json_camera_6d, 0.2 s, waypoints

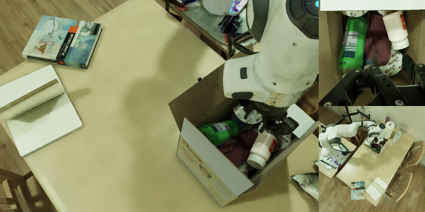R 215 34 604, 12 42 90, 64 66 -39, 40. Camera 833, 0 -45 -89
{"arm": {"position": [0.215, 0.034, 0.604], "rotation": [0.762, -0.620, 0.186, 0.636, 0.664, -0.392], "gripper": 0.040}}

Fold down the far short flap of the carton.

{"arm": {"position": [0.155, 0.052, 0.551], "rotation": [0.777, -0.543, 0.318, 0.629, 0.661, -0.409], "gripper": 0.008}}
